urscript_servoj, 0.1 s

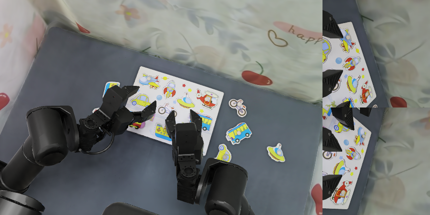R joints -6 -23 36 -140 -66 60 -64, 383 -1 102, 73 28 -63, 36 -93 0, 46. L joints 7 32 -2 -147 61 74 30, 403 125 93, 69 -29 -66, -40 -92 -2, 63. Camera 173 -3 1015, 23 7 -97, 31 -95 0
servoj([-0.1013, -0.4051, 0.6345, -2.4442, -1.1537, 1.0443, -1.1182]) # right
rq_move(146) # right
servoj([0.1286, 0.5588, -0.0287, -2.5601, 1.0588, 1.2829, 0.5273]) # left
rq_move(107) # left

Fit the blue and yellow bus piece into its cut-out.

servoj([-0.0291, -0.4311, 0.4867, -2.4864, -1.2183, 1.0096, -1.2195]) # right
rq_move(129) # right
servoj([-0.0476, 0.5209, -0.2572, -2.4823, 1.0634, 1.3151, 0.5846]) # left
rq_move(104) # left
